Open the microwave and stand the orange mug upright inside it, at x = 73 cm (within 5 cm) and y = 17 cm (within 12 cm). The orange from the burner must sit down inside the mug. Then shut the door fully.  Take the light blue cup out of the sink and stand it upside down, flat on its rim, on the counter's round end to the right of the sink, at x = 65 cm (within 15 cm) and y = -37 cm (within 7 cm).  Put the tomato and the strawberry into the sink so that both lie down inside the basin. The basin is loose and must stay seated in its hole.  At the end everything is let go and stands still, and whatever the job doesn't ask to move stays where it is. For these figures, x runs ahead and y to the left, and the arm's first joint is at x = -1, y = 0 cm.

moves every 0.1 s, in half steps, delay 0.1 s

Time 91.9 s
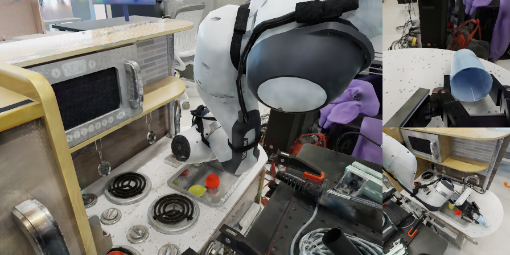C529 R541624452558538572579497438049e532509333

R462514501503496505490
R468512501503498505490
R479512500
R489512501
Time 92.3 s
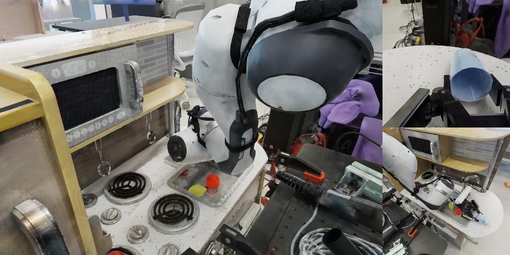C529 R537624452557539573579499439049e532509333

R499510502
R502510501
R502508499
R502508499
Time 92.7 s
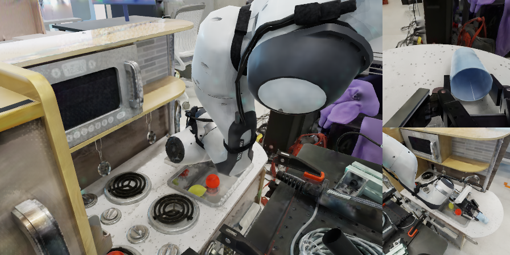C529 R536625452556538573579500439049e532510334

R502508499
R502506499
R502506499498498501523
R502506499498498501523
R502506499498498501523
